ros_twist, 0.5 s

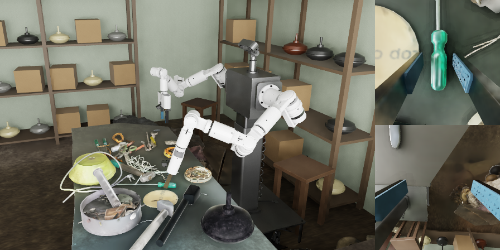R 412 -414 48, 1 3 -100, 3 -100 -3, 94. L 637 382 25, 31 -15 -94, -44 -90 0, 42. Camera 1035 1737 821, -32 -88 -34, -94 34 0

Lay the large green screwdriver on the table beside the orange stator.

right_twist: {linear: {x: 0.000, y: 0.000, z: 0.000}, angular: {x: 0.00, y: 0.00, z: 0.00}}
right_gripper: {position: 0.094}
left_twist: {linear: {x: 0.000, y: 0.000, z: -0.008}, angular: {x: 0.00, y: 0.00, z: 0.00}}
left_gripper: {position: 0.031}
